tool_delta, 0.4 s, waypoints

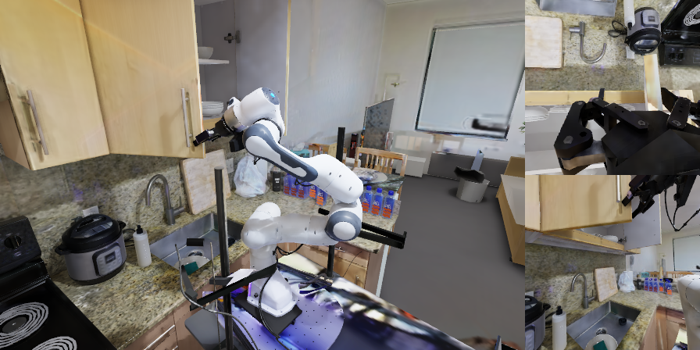R -228 240 1025, -73 53 43, -51 -1 -86, 89. Camera 883, 0 34 94, 100 0 0

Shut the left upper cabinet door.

R496438521503496501500
